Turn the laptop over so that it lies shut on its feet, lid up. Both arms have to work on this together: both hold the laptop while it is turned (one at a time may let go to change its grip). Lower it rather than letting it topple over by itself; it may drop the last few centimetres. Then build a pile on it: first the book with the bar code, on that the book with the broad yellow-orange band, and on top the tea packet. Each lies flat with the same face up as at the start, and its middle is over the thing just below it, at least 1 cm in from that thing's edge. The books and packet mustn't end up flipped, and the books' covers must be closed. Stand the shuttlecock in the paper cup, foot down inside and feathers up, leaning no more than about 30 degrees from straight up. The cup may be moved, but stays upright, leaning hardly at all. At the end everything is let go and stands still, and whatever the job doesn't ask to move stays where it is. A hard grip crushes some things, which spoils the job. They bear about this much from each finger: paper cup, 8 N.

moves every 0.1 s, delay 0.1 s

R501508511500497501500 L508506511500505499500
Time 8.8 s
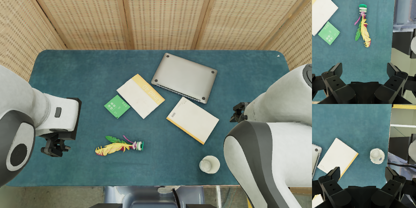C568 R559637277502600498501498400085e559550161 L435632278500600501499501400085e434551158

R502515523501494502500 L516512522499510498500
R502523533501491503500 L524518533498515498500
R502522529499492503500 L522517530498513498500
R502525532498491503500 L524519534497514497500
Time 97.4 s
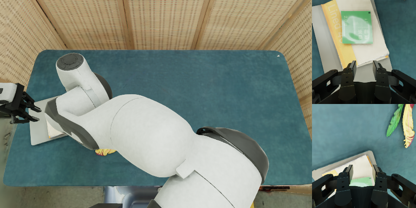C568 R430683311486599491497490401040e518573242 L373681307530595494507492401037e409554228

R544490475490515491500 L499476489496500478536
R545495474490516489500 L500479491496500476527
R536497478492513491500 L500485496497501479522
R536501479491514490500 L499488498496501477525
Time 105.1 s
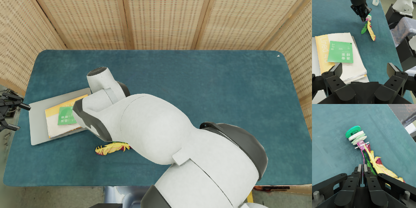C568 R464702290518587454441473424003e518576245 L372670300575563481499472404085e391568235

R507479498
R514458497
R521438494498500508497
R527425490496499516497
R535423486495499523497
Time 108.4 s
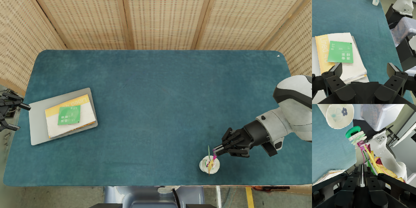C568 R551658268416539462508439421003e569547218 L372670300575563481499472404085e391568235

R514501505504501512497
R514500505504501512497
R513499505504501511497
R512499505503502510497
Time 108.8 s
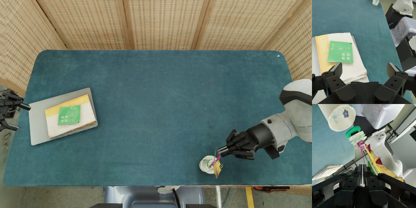C568 R555659267413533464511442419003e571549223 L372670300575563481499472404085e391568235

R512499505503502509497
R511499505503502509497
R510498505503501509497
R507498506503501507497
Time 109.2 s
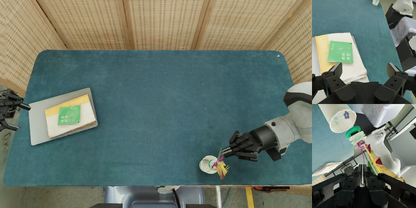C568 R557660266410529466513444418003e573550226 L372670300575563481499472404085e391568235

R505497507503501506497
R503496507502501505497
R503495506502500505497
R503495506502500505497
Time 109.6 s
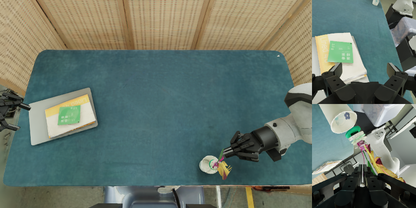C568 R558660267410527467514444418003e574551228 L372670300575563481499472404085e391568235

R503497505502500504497
R502500504
R501501502
hold
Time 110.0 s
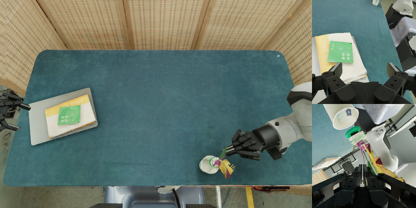C568 R559659268409524467515447417003e574552230 L372670300575563481499472404085e391568235

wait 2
R498499499
R498499499
R498499499
hold
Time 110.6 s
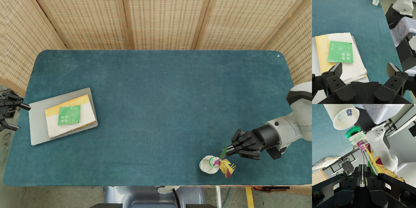C568 R559660268409524467516447417003e574552231 L372670300575563481499472404085e391568235

hold
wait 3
R499510497500501499497
R499521495
R499534495
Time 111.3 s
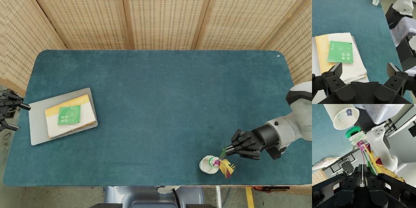C568 R559660268409524467516446417003e574553231 L372670300575563481499472404085e391568235

R499544496
R499538498
R499538500
R499535501
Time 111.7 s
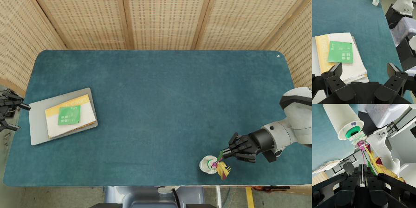C568 R559668266408524468515446417003e575555235 L372670300575563481499472404085e391568235

R500533503
R501528503
R502525504
R502523504
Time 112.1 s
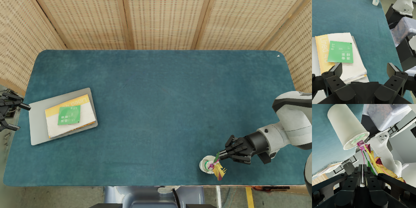C568 R558675266408524468515446417003e576558240 L372670300575563481499472404085e391568235

R502521504
R502518504
R502517504
R502518504
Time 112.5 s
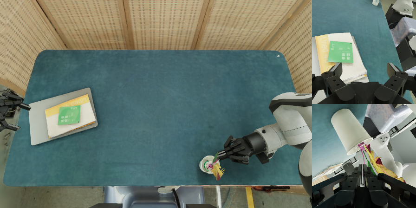C568 R558678266409524468515446417003e576560243 L372670300575563481499472404085e391568235

R502519503
R502518503
R502516503
R502513503
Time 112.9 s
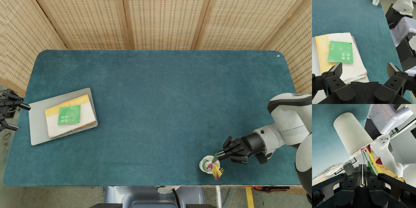C568 R558680266409524468515446417003e576562245 L372670300575563481499472404085e391568235

R502511503501500500514
R502509504501500500509
R501509504501500500507
R501508503
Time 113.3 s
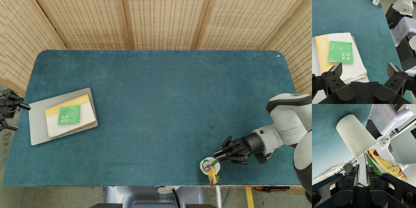C568 R558682266409525467515446417013e576563245 L372670300575563481499472404085e391568235

R501506501
R501504500
hold
hold
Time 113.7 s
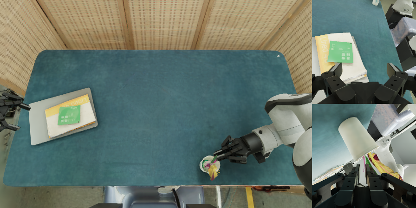C568 R559684267409524467515446417012e577564247 L372670300575563481499472404085e391568235

hold
R500498500
R500498500
R500498500
R500498500
R499498500
R499498500
R499498500
R499498500
R499498500
R499498500
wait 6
R507497501
R514494503
R522491506
R529489508
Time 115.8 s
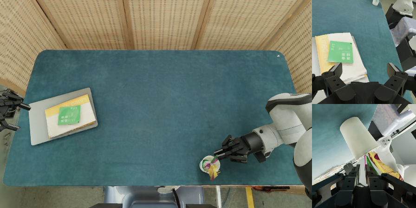C568 R559683268409525468515447416012e578564246 L372670300575563481499472404085e391568235

R535486509499500500527
R539484509498499500527
R539477508498498500540
R538471508498498500538
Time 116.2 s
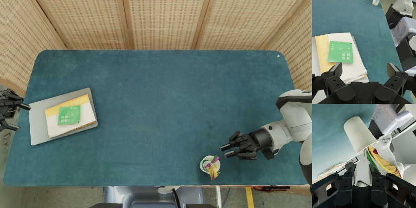C568 R567679271408525470513448416028e580563245 L372670300575563481499472404085e391568235

R535464507498498500540
R533458506498498499540
R525468503498498499534
R517480500498498499525
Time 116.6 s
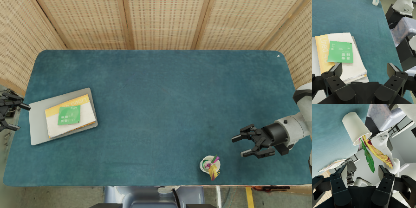C568 R575669274408525470514447416065e582562243 L372670300575563481499472404085e391568235

R511492497498498500516
R507499495498498500507
R507501495498498500500
R506501497
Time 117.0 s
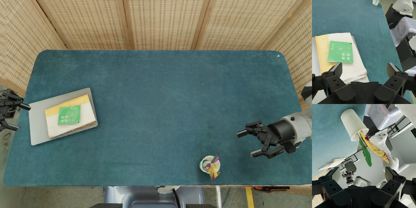C568 R577666275408525469514447416085e582561241 L372670300575563481499472404085e391568235

R505501499
R504501500
R503502501
R501502501
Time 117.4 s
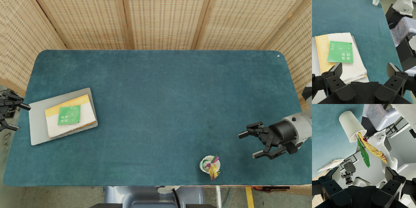C568 R578666274409525468514446417085e582561241 L372670300575563481499472404085e391568235

hold
hold
hold
hold
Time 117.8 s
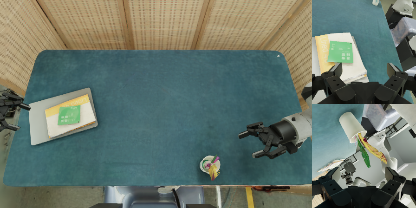C568 R579666274409525468515446417085e583562242 L372670300575563481499472404085e391568235

hold
hold
hold
hold
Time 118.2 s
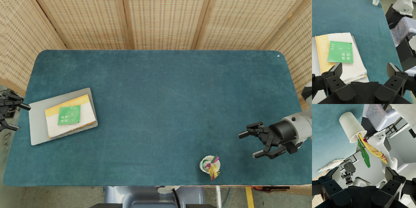C568 R579666274409525468515446417085e583562242 L372670300575563481499472404085e391568235

hold
hold
hold
hold
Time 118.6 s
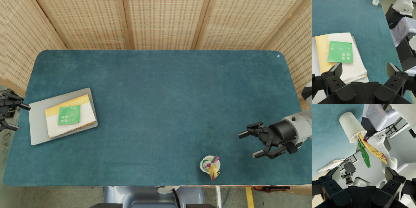C568 R579666274409525468515446417085e583562242 L372670300575563481499472404085e391568235

hold
hold
hold
hold
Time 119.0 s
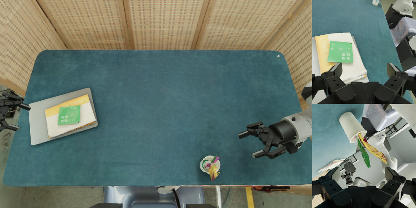C568 R579666274409525468515446417085e583562242 L372670300575563481499472404085e391568235

done
